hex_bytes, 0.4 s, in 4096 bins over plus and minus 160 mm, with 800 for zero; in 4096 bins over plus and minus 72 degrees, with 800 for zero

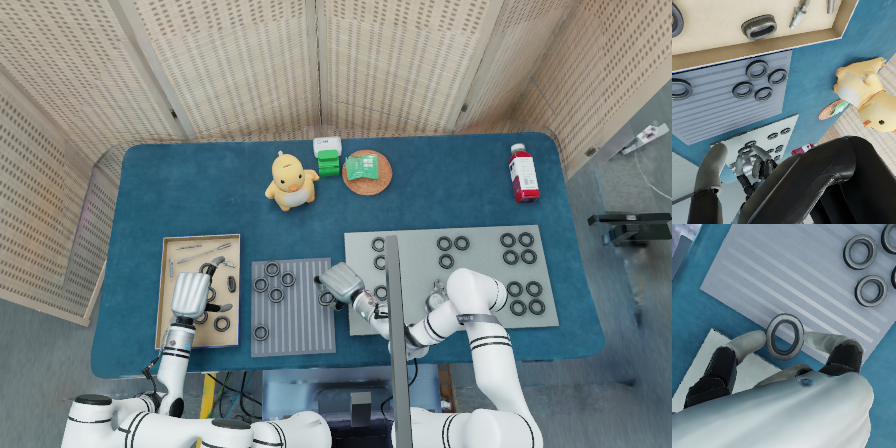R -19 1254 274, -21 97 -15, -57 0 82, 37, tips 23 97 117, 18 128 142, -2 80 88, -16 86 79, -35 85 78. L -280 1164 290, 60 68 43, -16 -42 89, 102, tips -9 63 143, -4 154 153, 10 74 84, 22 85 73, 39 88 65. Camera 1342, 0 93 36, 100 0 0

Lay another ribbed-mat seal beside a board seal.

2706E25F176A801A30AF4800800800800800800800800800800800800800800800800800800800800800000800800800800800800800800800800800800800800800
